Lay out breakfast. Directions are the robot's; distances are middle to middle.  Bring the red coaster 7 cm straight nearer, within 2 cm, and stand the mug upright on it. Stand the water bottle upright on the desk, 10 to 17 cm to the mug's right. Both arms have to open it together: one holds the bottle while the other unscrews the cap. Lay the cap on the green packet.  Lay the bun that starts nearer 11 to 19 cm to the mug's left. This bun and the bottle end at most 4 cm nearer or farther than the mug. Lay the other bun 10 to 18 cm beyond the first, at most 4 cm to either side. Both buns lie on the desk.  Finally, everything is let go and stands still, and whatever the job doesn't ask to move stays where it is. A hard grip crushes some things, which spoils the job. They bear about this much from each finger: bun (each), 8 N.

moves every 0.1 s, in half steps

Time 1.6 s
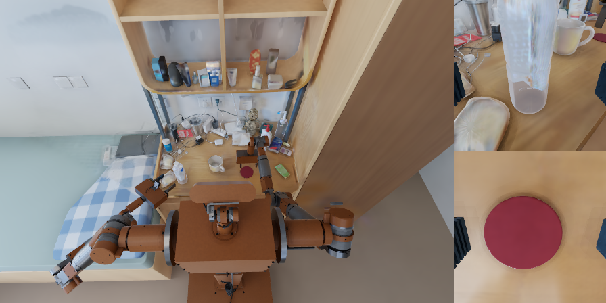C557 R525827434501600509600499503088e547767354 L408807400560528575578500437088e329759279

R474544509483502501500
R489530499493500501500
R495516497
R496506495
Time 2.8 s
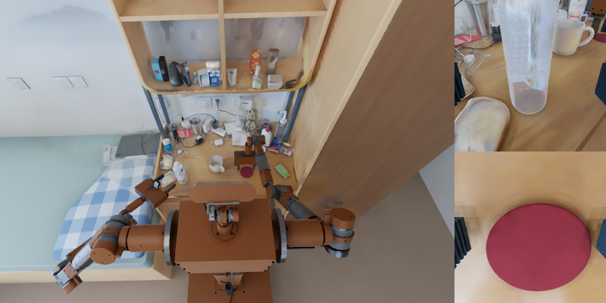C557 R521836435500600500600500502088e547761361 L408806400560528575578500437088e329759279

R501508502
R503508503
R503508503
R501506502
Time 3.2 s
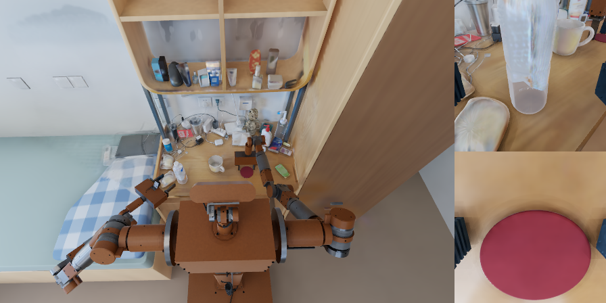C557 R522838435500600500600500502088e548761361 L408806400560528575578500437088e329759279

R500508500
R500508500
R499508498
R500500500
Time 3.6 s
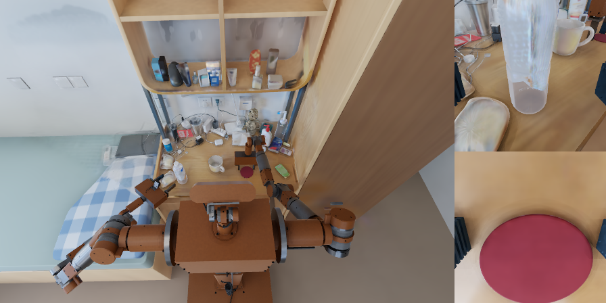C557 R522838436500600500600500501088e548760362 L408806400560528575578500437088e329759279

R500500500
R500502497
R500498497
R499496498
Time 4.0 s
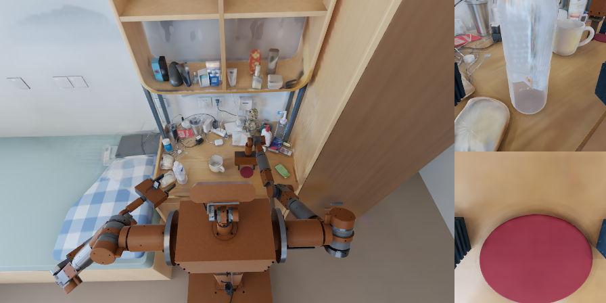C557 R522838436500600501600500501088e548761361 L408806400560528575578500437088e330760279

hold
hold
R500502500500500500492 L516506523
R500502500500500500492 L536516546
R500502500499500498485 L548518564
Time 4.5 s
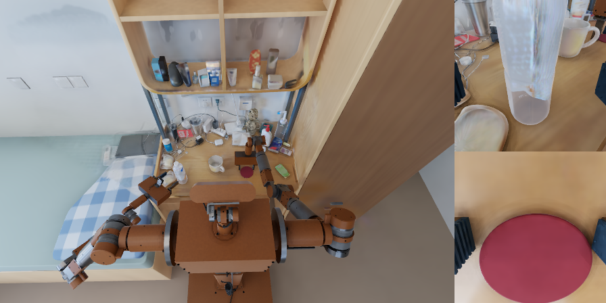C557 R522838436500600500600500501079e548761361 L413809407560528575578500438088e333764284

R500502500500500500485 L553518570
R499500498500500500485 L548514564
R499500498500500500485 L542512556
R501496492500500500492 L523506531500500500492
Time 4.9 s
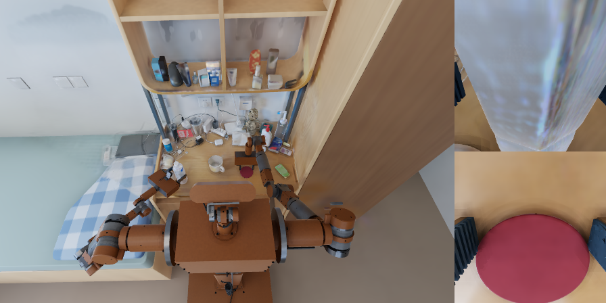C557 R522838435500600500600500501075e548761361 L422812419560528575578499438086e340772295

R502490480500500500492 L508498509500500500492
R499494462500500500492 L500500500500500500485
R499500449 L500500500500500500485
R500504440 L500500500500500500485
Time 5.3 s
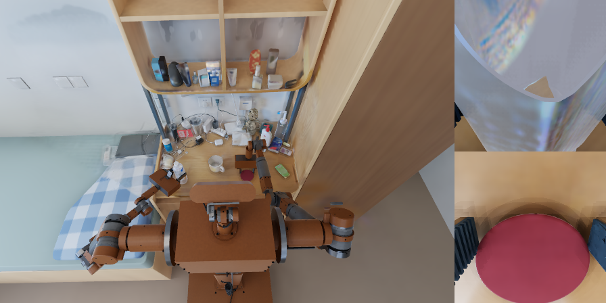C557 R523837427500600500600500501075e546767353 L422812419560528575578499438068e341772296

R501502439 L500500500501500502485
R500504453 L500484500500500500485
R500506466 L500468500500500500485
R499504483500500500514 L500464500500500500485
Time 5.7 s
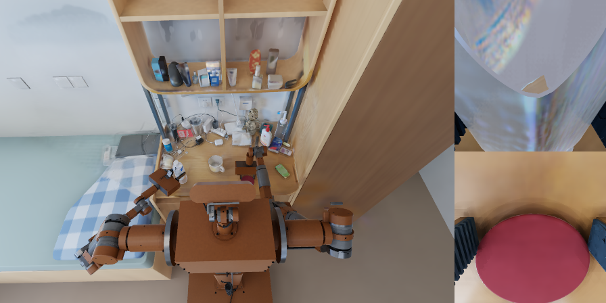C557 R523838418500600500600500501077e545773344 L423809419560528575578500437058e340772296

R499502496500500500513 L500466500500500500485
R500500500500500500508 L500480500500500500492
L500494500500500500492
L500500500500500500492
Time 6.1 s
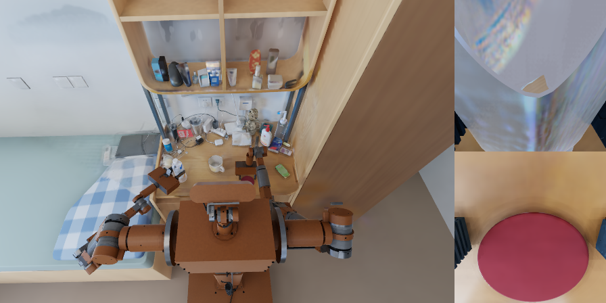C557 R523838418500600500600500501087e545773344 L423805419560528575578500437058e339771296

hold
R502472499 L530498496500504500490
R502444499 L560498491500506500490
R516414500502514499500 L598496486502510499490
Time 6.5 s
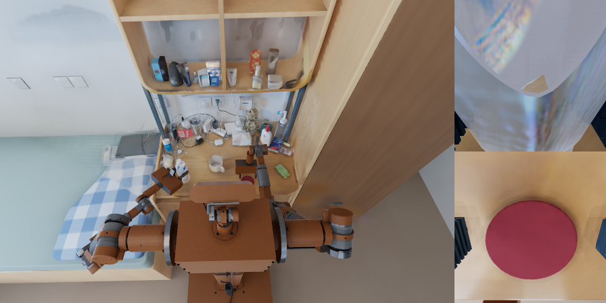C557 R524830417501600499600499499087e544772344 L431806418562529573576500435058e343774298

R530392496502526499500 L624494483502514499490
R536384496501532502492 L632492484502514499490
R539382496501534502492 L633490485502514499490
R540382498503532500485 L635492487500514500490
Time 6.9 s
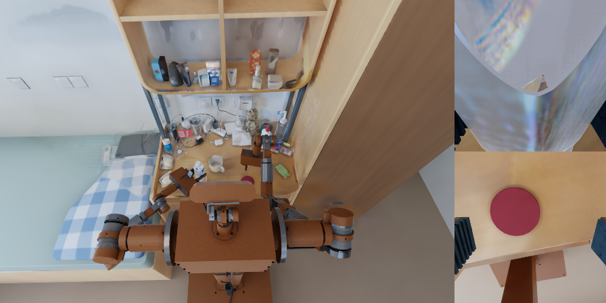C557 R532805415501600499597499476078e543769349 L458805414569529566569500428058e357782304

R539382496503532500485 L635492487500514500490
R541382497503534500485 L636492491502514499490
R544382497503534500486 L635494494502514499490
R562402493501536502490 L636494498502514499490
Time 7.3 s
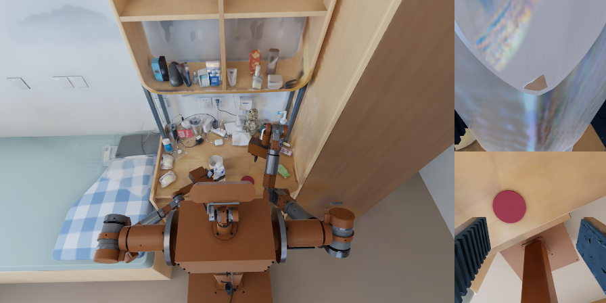C557 R541781414500600500588500453058e544762358 L486805412576529558561500421058e375788313

R580424490500536500500 L636496501502514499490
R575460490502528499500 L636496504502514499490
R562490490502518499500 L636494504502516499490
R532500494500510500500 L636494504500516500490
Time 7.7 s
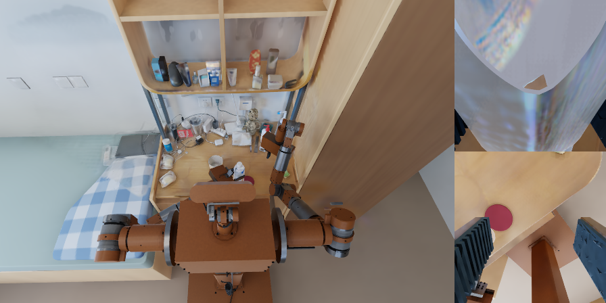C557 R555773412501600500578500437056e551760363 L515806412582529550552500415058e394789324

R510500500 L636496504500514500490
L638494503502514499490e606482547
L635496503502514499490e606472547
L618494504502512499490
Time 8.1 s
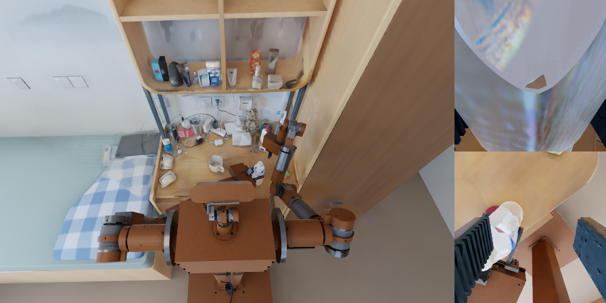C557 R556773412501600500577500437056e552761363 L543806412587529541543500410058e414784335

L599498504502510499490
R500514500 L574516501
R500528500 L557530500
R500534497e486514477 L531530500
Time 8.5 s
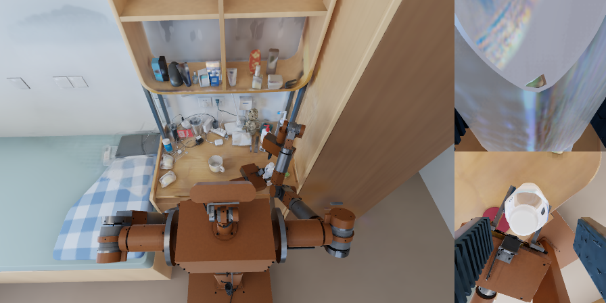C557 R556777412501600500577500437056e551762362 L557811412588528538540500408058e426779340

R500532497e486514477 L514522498
R497518500 L506512498
R499506498
hold
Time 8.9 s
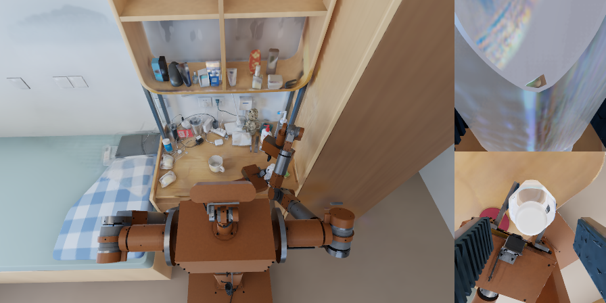C557 R556780411501600500577499437056e550764359 L558812412588527538540500408058e428779341

hold
hold
R498520501500500500490
R497542503500500500490
R497548497498500501494
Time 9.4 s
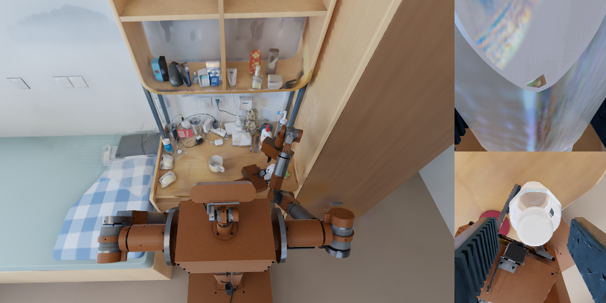C557 R555785412501600500577500437047e549766356 L558812412588527538540500408058e428779341

R499544496
R499524498500500500474
R499508498500500500474
R500502500500500500483
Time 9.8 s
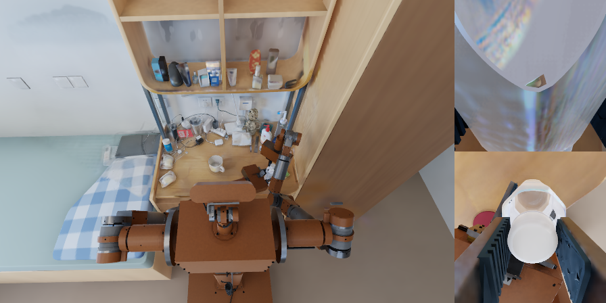C557 R555790411500600500578499437029e549768354 L558812412588527538540500408058e428779341

R500502500500500500492
R500500500500484500492
R500500500500470500492
R502500499500450500490
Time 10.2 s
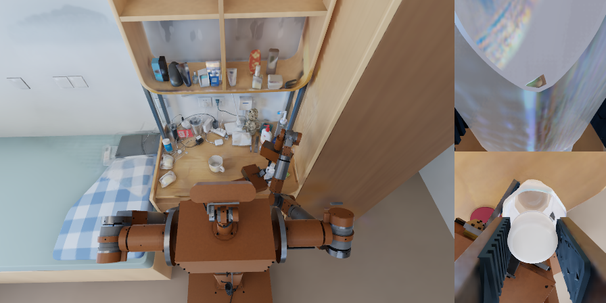C557 R555790412500600500587500450029e551769354 L558812413588527538540500408058e428779341

R502500499500436500490
R503500500502424499490
R503500500500416497490
R503500500499412498490
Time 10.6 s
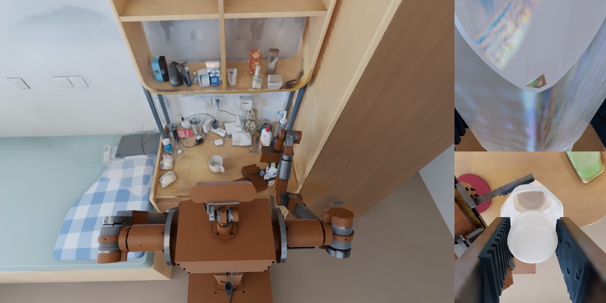C557 R555790411500600501600500508029e560771356 L558812413588527538540500408058e428779341

R504500502500412500490
R504500502500414500490
R503500500500414497490
R503500500502414499490
